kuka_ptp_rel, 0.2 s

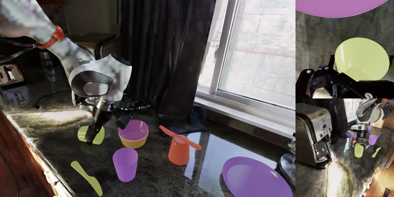R joints 8 9 -6 -132 26 128 -135, 463 85 30, -20 32 -92, -88 -48 3, 88. Camera 213 -407 479, 67 57 -47, 66 -75 1

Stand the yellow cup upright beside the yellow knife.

PTP_REL {A1 0.14, A2 0.48, A3 0.12, A4 -0.26, A5 0.43, A6 0.69, A7 -0.30}
